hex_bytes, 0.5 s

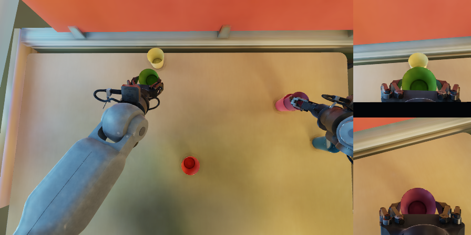R 489 677 146, 14 88 46, 96 0 -29, 76. L -107 609 215, 4 73 68, 100 2 -8, 75. Camera 808, -1 99 11, 100 1 0

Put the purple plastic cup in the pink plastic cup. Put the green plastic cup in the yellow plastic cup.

6CA76E74E81E7EB7C89AD7F77F78048028018029C2
